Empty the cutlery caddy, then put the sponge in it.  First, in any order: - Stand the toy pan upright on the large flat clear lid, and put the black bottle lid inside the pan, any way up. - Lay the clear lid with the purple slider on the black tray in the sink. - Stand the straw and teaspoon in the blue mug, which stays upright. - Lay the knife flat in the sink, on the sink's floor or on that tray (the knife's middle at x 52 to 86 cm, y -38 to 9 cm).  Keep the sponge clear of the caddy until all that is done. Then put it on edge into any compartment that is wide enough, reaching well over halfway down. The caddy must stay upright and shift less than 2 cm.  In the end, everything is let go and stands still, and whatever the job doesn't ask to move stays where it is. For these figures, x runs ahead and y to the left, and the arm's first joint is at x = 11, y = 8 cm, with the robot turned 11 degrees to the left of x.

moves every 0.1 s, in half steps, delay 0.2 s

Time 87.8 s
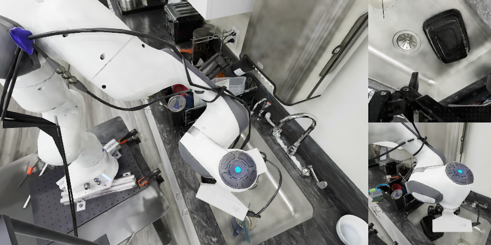C553 R539664325515592536411496546088e435540334

R443464582493516505500
R445464581493516503500
R446466579491516504500
R447466581491516504500
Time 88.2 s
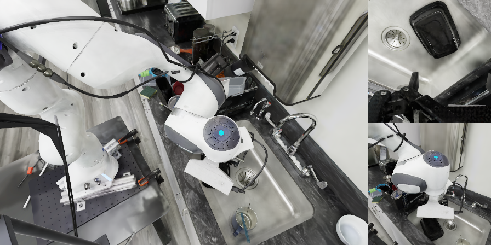C553 R532660338514594532414496550088e423537333

R447468581491516504500
R449470580493516503500
R451474579493516503500
R452476578493516503500
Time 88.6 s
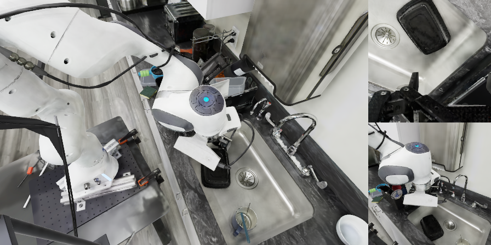C553 R524656353514595528417496556088e412537333

R454478578491516504500
R457480579491518504500
R458482580491518504500
R460484582491516504500
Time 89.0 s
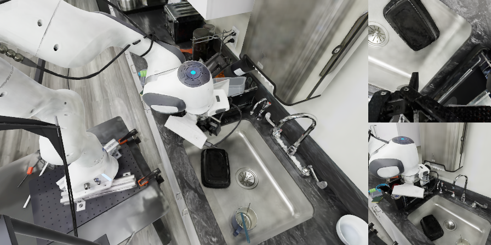C553 R518654364513596524420496560088e405537333

R462486581491516504500
R462488581491516504500
R464490580492516506500
R465492582492516506500
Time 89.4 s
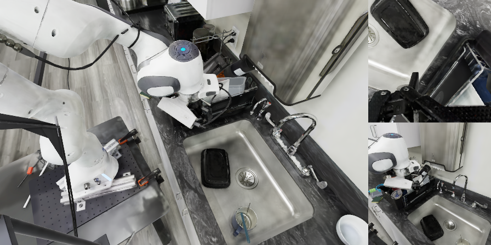C553 R512652378513597520423497564088e402537335

R465492582492516506500
R467492583490516506500
R471492586490516506500
R473492587490516506500
